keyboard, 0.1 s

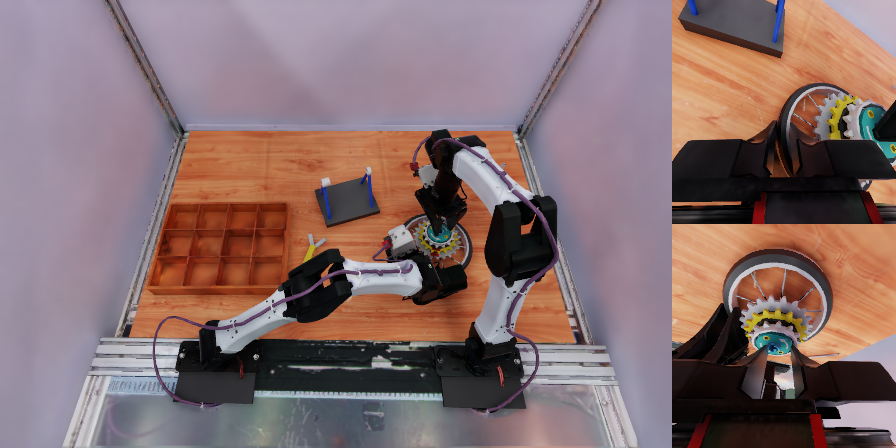R 256 833 485, -1 100 -3, 92 2 40, 37. L 160 909 452, -20 39 90, 89 -30 33, 22. Camera 936, -2 86 51, 100 2 0

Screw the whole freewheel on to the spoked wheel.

R> x37 L> x5
